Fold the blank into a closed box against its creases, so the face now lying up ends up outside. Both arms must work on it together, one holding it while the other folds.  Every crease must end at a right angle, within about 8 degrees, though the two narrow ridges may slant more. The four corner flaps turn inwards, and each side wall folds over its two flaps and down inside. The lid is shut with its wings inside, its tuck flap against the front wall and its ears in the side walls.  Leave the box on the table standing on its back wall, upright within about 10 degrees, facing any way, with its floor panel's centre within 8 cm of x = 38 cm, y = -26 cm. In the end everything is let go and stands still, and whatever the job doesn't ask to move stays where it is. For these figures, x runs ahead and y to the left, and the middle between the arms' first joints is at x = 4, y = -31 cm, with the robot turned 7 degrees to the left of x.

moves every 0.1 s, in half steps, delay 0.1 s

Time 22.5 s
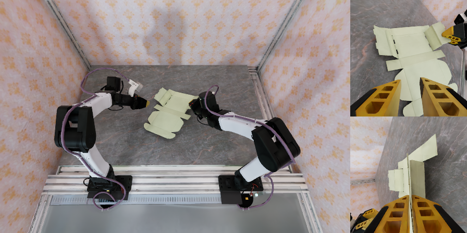C560 R522688378463561570556575464001 L464686379579554527556452432026

R534480506504518496500 L505464465555520528500
R530474508506516497500 L505462468556520527500
R525474509507514499500 L505470473559520527500
R518480507506510497500 L503480475559520527500
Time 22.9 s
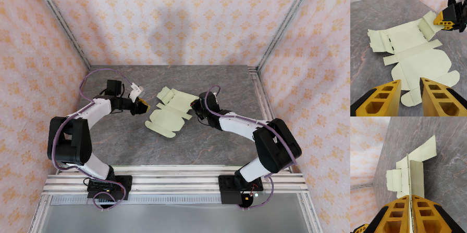C560 R525687378468562572555574461001 L466683371576557530552474418026

R513492507503506497500 L503492475559520527500
R507500504 L503496477559520527500
L505494479562520527500
L506492483563520525500
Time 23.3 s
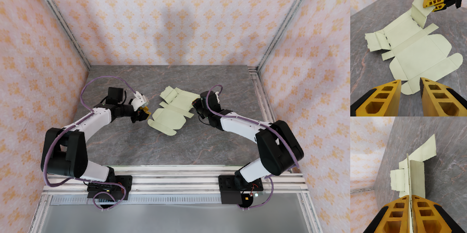C560 R527686378472561574554574460001 L467685364573559533543497410026

L506490483565520524500
L506490486565518524500
L506488486565518524500
L506486489565518524500
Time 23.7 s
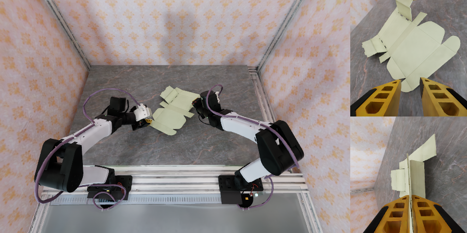C560 R527686379472561574554574460001 L469688356571560538529524407026

L504486490565518524500
L506486489565518524500
L505488487565516524500
L505486487563516523500
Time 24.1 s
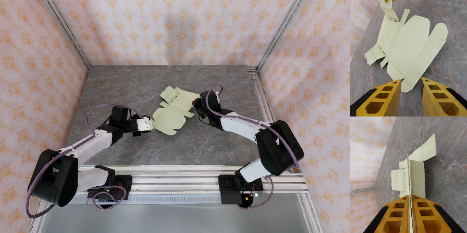C560 R527686379472561574554574460001 L471691350569559542513548413026

L506486489563516523500
L507482493562514521500
L503478503552508514500
L500482514542504509500
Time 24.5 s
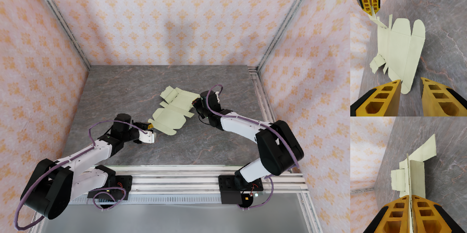C560 R527685379472561574554574460001 L473693344568557546499563423026

L498484521534500504500
L501488518530500502500
L501492516524498502500
L501494516523498500500
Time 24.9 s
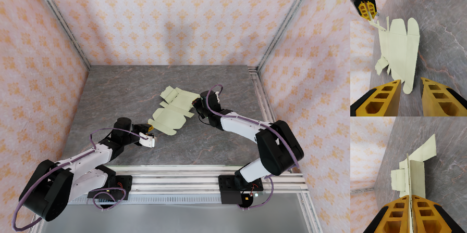C560 R527685379472561574554574460001 L473695343568555549493571430026

L501492516523498500500
L501494516523498500500
L501486516520498500500
L501480518518496499500
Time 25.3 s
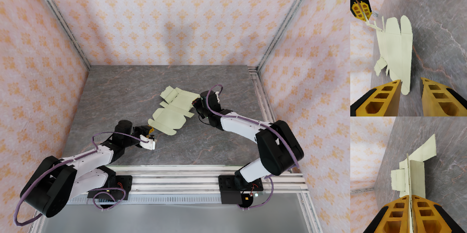C560 R527685379472561574554574460001 L473698342567555550491573432026

L500476520517496498500
L500478520516496496500
L500480517514496497500
L498482516513496499500
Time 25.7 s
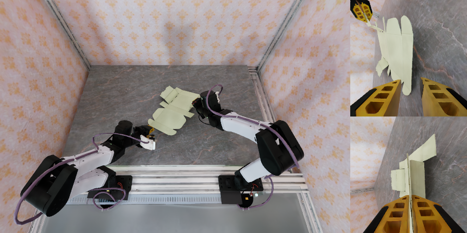C560 R527685379472561574554574460001 L473697343568553551491575434026

L497484514510496499500
L498486510507498499500
L500490506
L500492503
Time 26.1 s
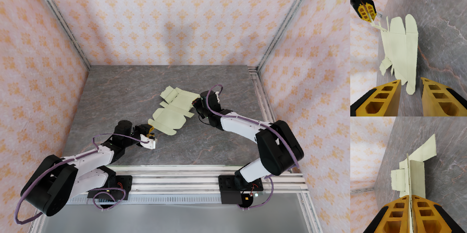C560 R527685379472561574554574460001 L473695345567551554492577437026

L499494501
L499496501
hold
hold
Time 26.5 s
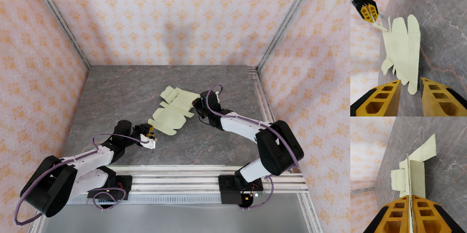C560 R527685379472561574554574460001 L473695345567550554492578438026

hold
L521514505503498497500
L541528508506496497500
L552540514506494497505
L546530525507490496505
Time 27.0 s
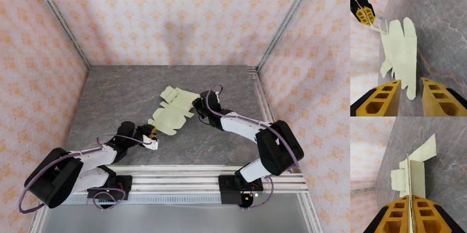C560 R527685379472561574554574460001 L477699344567551553490578438027

L529500533513488490500
L526488539512488489500
L527486540510490490500
L523490533506494492500
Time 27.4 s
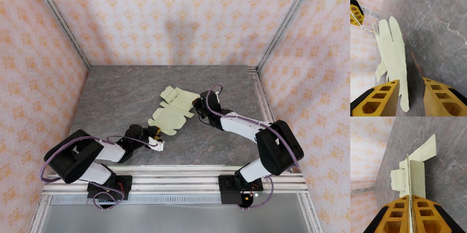C560 R527686379472561574554574460001 L482704346566550556491579440031

L525492532504494493500
L522494529503496492500
L523500527502496493500
L521500524500496494500
